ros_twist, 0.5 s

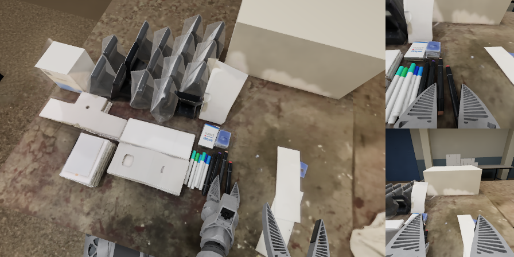R 329 -458 224, 87 -32 -37, -36 -93 -4, 119. L 427 -354 24, 66 -35 -67, -44 -90 4, 54. Camera 386 -205 710, 34 -7 -94, -8 -100 5

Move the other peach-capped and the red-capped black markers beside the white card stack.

right_twist: {linear: {x: 0.000, y: 0.000, z: 0.000}, angular: {x: 0.00, y: 0.00, z: 0.00}}
right_gripper: {position: 0.119}
left_twist: {linear: {x: 0.021, y: -0.025, z: -0.010}, angular: {x: 0.00, y: 0.00, z: 0.00}}
left_gripper: {position: 0.055}
